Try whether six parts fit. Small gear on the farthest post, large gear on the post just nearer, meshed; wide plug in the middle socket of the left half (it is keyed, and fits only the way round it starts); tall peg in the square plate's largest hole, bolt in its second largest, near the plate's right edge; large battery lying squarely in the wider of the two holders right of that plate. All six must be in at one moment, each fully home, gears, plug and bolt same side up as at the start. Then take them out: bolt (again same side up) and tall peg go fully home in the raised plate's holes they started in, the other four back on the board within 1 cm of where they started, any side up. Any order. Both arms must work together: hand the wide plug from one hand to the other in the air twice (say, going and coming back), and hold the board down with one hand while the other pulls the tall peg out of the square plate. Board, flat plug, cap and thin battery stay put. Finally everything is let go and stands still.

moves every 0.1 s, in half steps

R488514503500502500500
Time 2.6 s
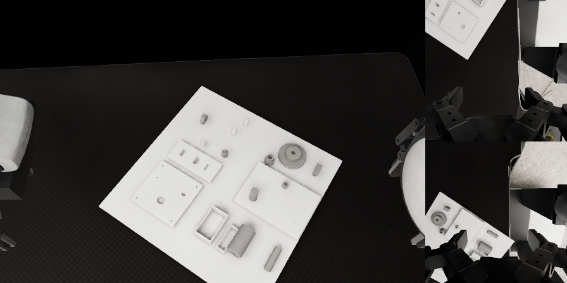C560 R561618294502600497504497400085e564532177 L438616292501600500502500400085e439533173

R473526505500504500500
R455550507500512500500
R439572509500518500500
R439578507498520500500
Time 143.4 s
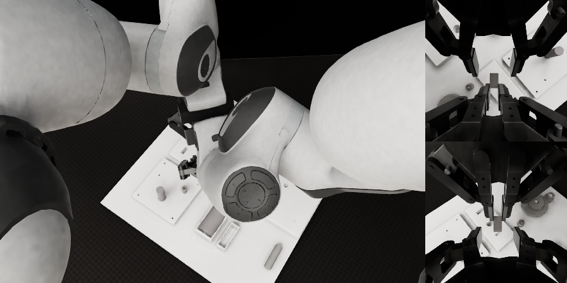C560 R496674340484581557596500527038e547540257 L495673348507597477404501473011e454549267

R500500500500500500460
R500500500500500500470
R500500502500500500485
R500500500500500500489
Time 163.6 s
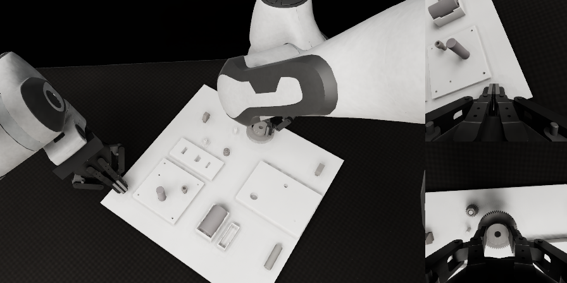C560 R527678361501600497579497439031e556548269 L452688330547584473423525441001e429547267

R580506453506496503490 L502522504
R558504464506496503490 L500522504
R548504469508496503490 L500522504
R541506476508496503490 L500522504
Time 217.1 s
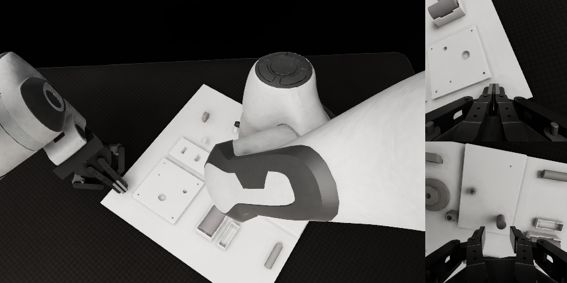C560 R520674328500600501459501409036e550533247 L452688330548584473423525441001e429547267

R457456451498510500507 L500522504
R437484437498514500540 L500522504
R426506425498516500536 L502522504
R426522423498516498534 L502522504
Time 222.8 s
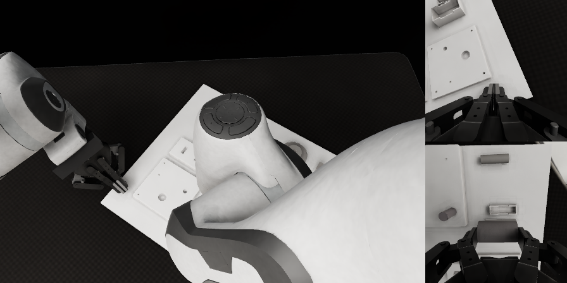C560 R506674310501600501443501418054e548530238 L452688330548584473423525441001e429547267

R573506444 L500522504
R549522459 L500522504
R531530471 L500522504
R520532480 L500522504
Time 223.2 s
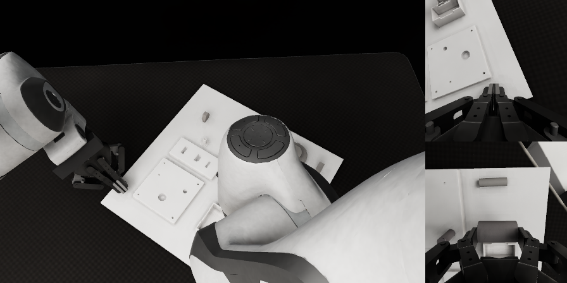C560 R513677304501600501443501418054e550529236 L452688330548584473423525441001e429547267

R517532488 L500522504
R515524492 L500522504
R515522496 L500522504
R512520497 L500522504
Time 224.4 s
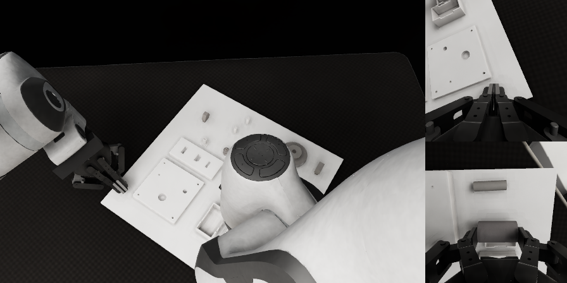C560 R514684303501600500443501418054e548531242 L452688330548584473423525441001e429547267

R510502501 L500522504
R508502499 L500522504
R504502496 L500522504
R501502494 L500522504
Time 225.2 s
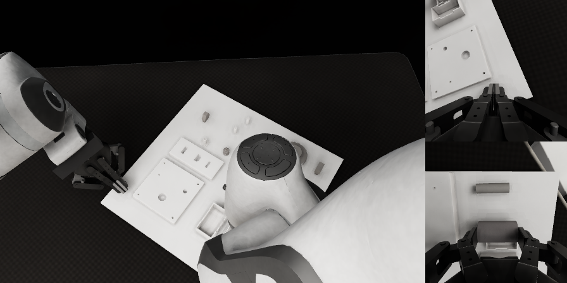C560 R515684303500600500444500417054e548531242 L452688330548584473423525441001e429547267

L500522504
L500522504
L500522504
L500522504
R500504502 L500522504
R498508502 L500522504
R498510502 L500522504
R500514502 L500522504
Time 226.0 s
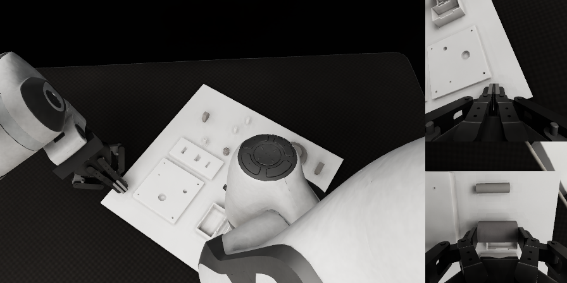C560 R515685303500600500444500417054e548532242 L452688330548584473423525441001e429547267

R500512500 L500522504
R500510502 L500522504
R500508502500500500531 L500522504
R498504502500500500531 L500522504
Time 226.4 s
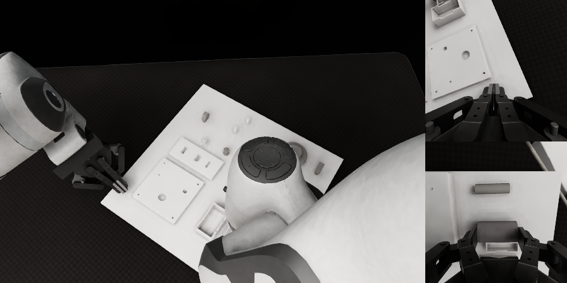C560 R515686303500600500444500417059e547532243 L452688330548584473423525441001e429547267

R498504502500500500531 L500522504
R500504502500500500522 L500522504
R500504502500500500510 L500522504
L500522504
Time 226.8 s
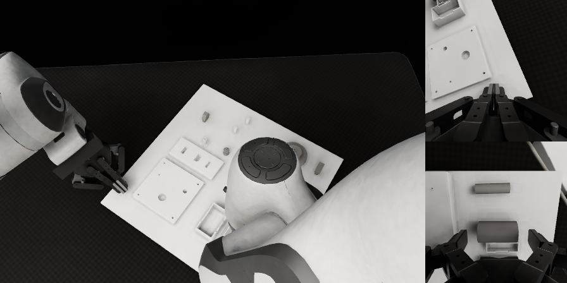C560 R515686303500600500444500417085e547532243 L452688330548584473423525441001e429547267

L500522504
L500522504
L500522504
L500522504
L500522504
L500522504
R498482502 L500506502
R498464502 L500488502
R502430498 L498452500500500500524
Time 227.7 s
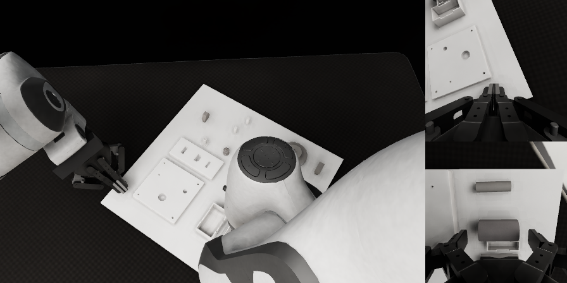C560 R515686304499600501444500417085e548532242 L452688330547584473423525441002e429547266

R507396491 L494416495500500500524
R519364472 L484380480500500500540
R531344455 L474352461500502500540
R548350433 L457354435498502502540
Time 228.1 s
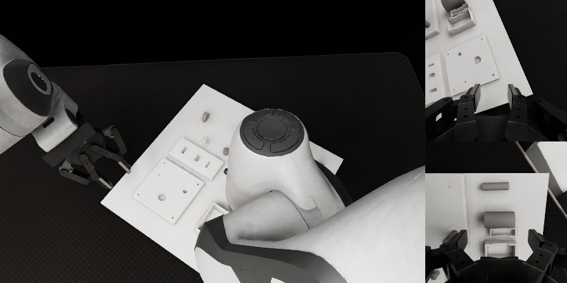C560 R515671304500600500444500417085e554527230 L451675332549583475424527441045e430542260

R562366414 L443366411498502504540
R562398410 L442398405497502506534
R558424416 L448426408495502506522
R541454436 L466456428496504504509
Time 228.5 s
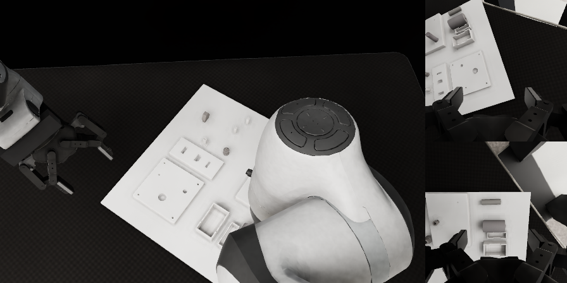C560 R522656295500600500444500417085e564524210 L444661324550584476425527439085e431533247

R529476455 L480476445496506504500
R519490470 L488488460498508504500
R515496475 L492492467498508504500
R512496479 L491490471498508504500
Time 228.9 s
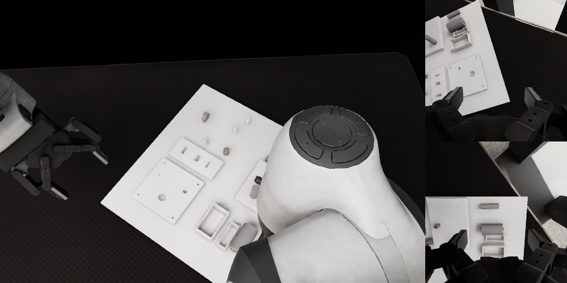C560 R524654293500600501444501417085e566525205 L443660321549584476426526439085e431532244

R512494481 L491490473498508504500
R510494483 L493488475498508502500
R508492487 L494488481
R505492491 L495490489
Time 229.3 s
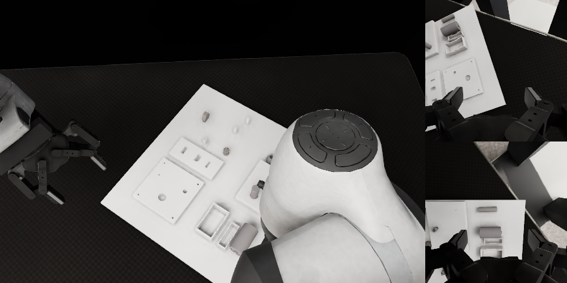C560 R525654291500600500444500417085e567525203 L443659319547584473423525441085e431531243

R502494496 L496496496
hold
hold
L500504502
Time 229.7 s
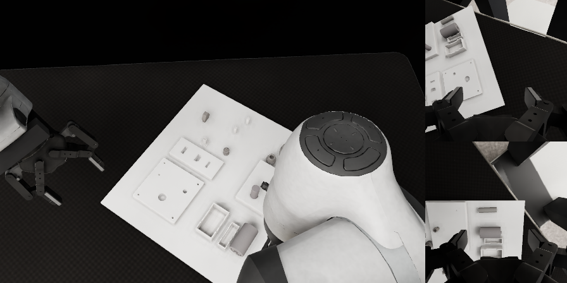C560 R525653290500600501444500417085e568525201 L442658318547584473423525441085e432531242

R498504502 L500504502
R498504502 L500504504
R498504502 L500504504
R498504502 L500504504
R498504502 L500504504
R498504502 L500504504
R498504502 L502504504
R498504502 L502504504
R498504502 L502504504
R498504502 L502502504
R498504502 L502502504
L500500504
R498500502 L499500506
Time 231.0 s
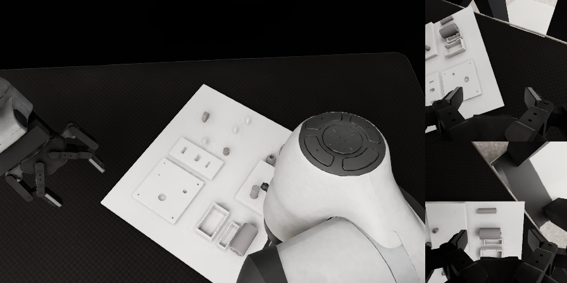C560 R525654290500600500444500417085e568525201 L442659318547584473423525441085e431531242

R496498504 L499498506
R496498504 L500498504
R496498504
R496498504
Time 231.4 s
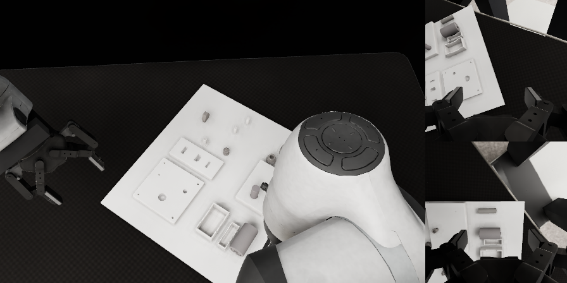C560 R525654290500600500444500417085e568525202 L442659318547584473423525441085e431531242

R498498504
hold
hold
hold
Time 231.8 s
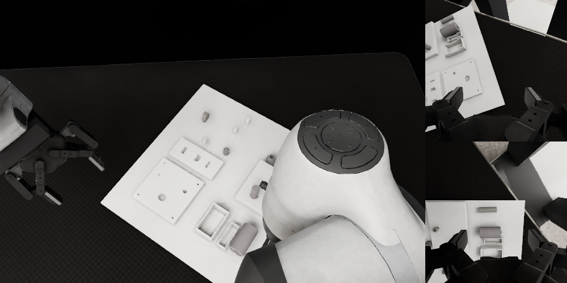C560 R525654291500600500444500417085e568525202 L442659318547584473423525441085e431531242

hold
hold
hold
hold
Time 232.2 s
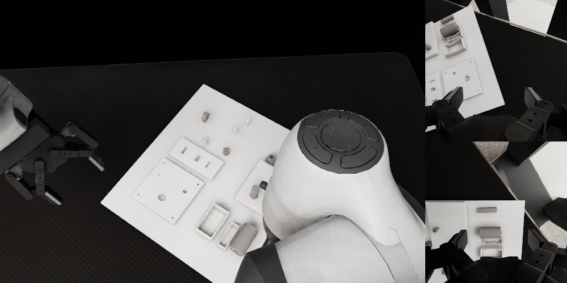C560 R525654291500600500444500417085e568525202 L442659318547584473423525441085e431531242

hold
hold
hold
hold
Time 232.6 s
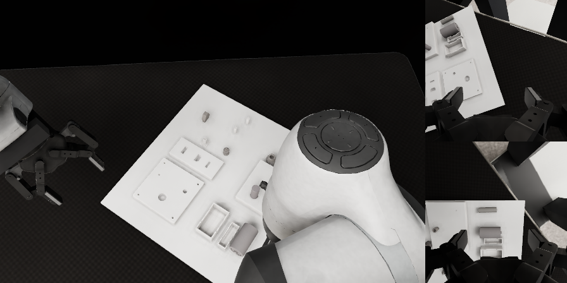C560 R525654291500600500444500417085e568525202 L442659318548584473423525441085e431531242

hold
hold
hold
hold
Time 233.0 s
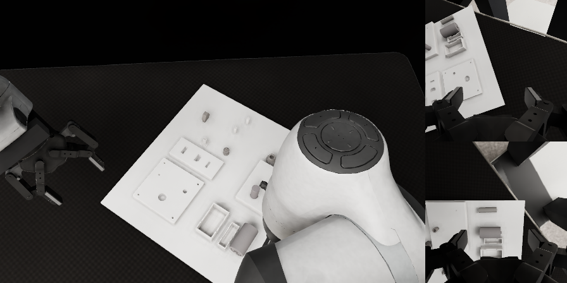C560 R525654291500600500444500417085e568525202 L442659318548584473423525441085e431531242

done
